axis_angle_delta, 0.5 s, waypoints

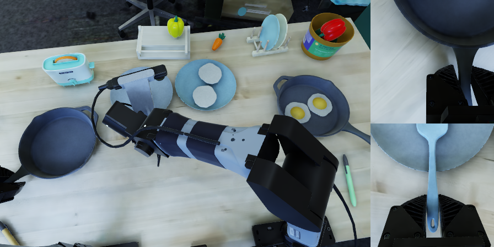R 333 89 32, 50 5 -87, 20 -98 5, 17. L 231 467 26, 31 -37 -87, -73 -69 3, 21. Camera 58 25 655, 41 -5 -91, -13 -99 0

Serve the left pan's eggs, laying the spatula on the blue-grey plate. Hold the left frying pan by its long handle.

right position: 0.6 0.2 -1.0; rotation: -0.35 -0.74 -0.57 3.5; gripper: 0.0
left position: 0.6 -2.8 0.6; rotation: -0.59 -0.81 -0.09 11.0; gripper: 0.0
